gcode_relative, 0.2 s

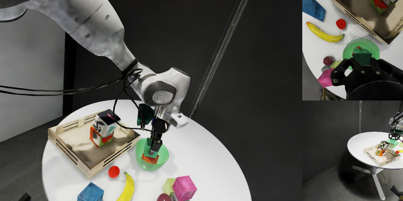R 622 -379 96, -2 2 -100, 91 41 -1, 48. Camera 124 -462 526, 88 26 -40, 38 -88 27

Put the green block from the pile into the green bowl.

G91 G1 X-0.3 Y-0.4 Z-3.0 A0.0 B0.2 C-0.4 S8.1
